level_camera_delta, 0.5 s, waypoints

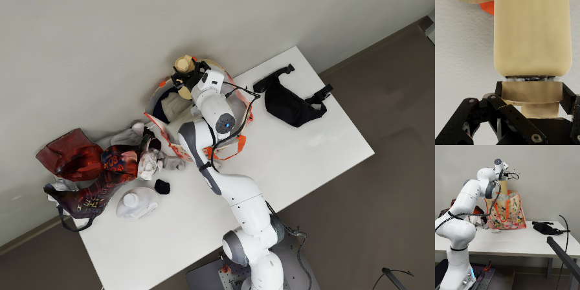R -122 1025 579, -43 39 81, -88 -1 -47, 70. Camera 1599, 0 97 26, 100 0 0

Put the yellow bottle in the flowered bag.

R494609512493501496460
